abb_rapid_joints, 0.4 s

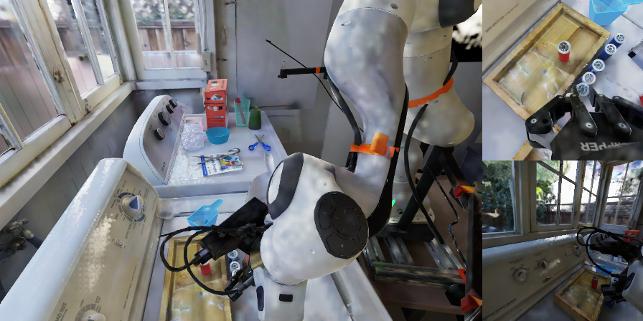R joints 26 23 26 -120 -54 129 -56, 432 383 62, 38 -30 -87, -57 -82 3, 24. Camera 385 679 558, 12 -83 -54, -99 -15 0
MoveAbsJ [26.0,23.2,25.6,-119.8,-54.0,128.6,-56.4], vmax, fine, tool0;
g_MoveTo 24.3;

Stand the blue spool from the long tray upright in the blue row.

MoveAbsJ [25.5,22.5,25.5,-121.7,-54.8,131.5,-55.2], vmax, fine, tool0;
g_MoveTo 0.1;
